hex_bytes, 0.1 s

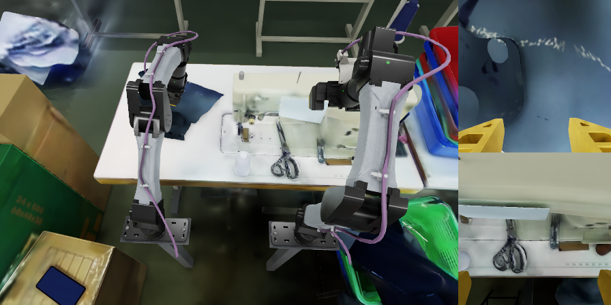R 278 531 460, 1 88 47, 100 0 -3, 93. L -211 749 681, -26 96 7, 16 -3 99, 44. Camera 838, 0 86 50, 100 0 0

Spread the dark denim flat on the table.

800800800800800800000800800800800800800856
